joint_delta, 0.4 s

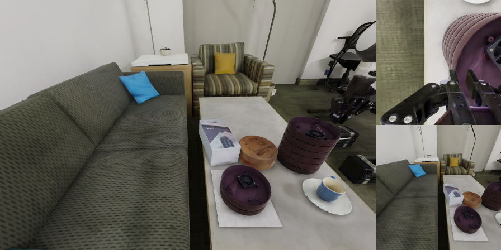R joints -15 59 -1 -89 12 149 -16, 647 -173 223, 1 8 -100, 19 98 9, 18. Camera 264 472 547, 82 -13 -55, -17 -98 -3

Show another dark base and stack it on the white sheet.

R507507494510491499508501
